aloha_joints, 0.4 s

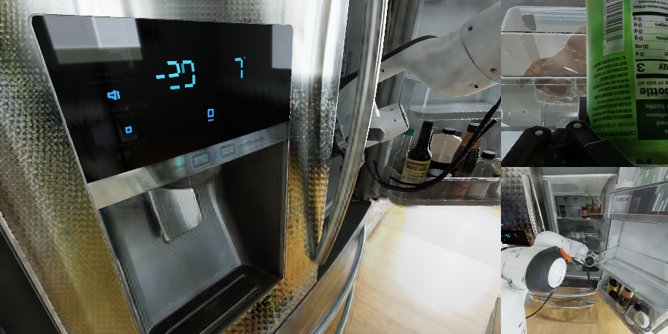R joints 1 19 -11 -110 106 164 -113, 741 -126 135, 81 11 -57, -13 99 0, 59. Camera 265 552 498, 66 -62 -43, -69 -72 -3
[0.023, 0.339, -0.184, -1.913, 1.854, 2.857, -1.965, 0.67]

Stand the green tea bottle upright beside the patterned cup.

[0.023, 0.346, -0.185, -1.922, 1.887, 2.852, -2.006, 0.22]
